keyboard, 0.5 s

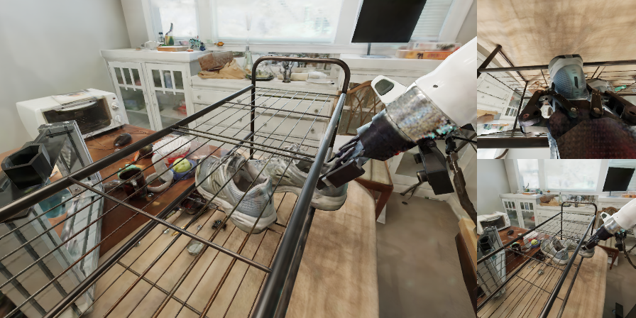R 176 268 374, -51 80 31, -53 0 -85, 70. Camera 483, 0 52 86, 100 1 0

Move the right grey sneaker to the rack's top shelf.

> x39
